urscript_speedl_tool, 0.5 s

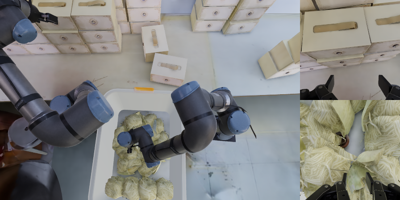R -122 1209 72, 1 100 -1, 7 -1 -100, 42. L -491 676 620, 5 88 46, 99 0 -11, 87. Camera 1087, 1 95 31, 100 -1 0

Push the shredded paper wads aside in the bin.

speedl(in_tool([0.140, -0.032, 0.030, 0.00, 0.09, 0.10]), a=5) # right
rq_move(134) # right
speedl(in_tool([0.000, 0.000, 0.000, 0.00, 0.00, 0.00]), a=5) # left
rq_move(1) # left
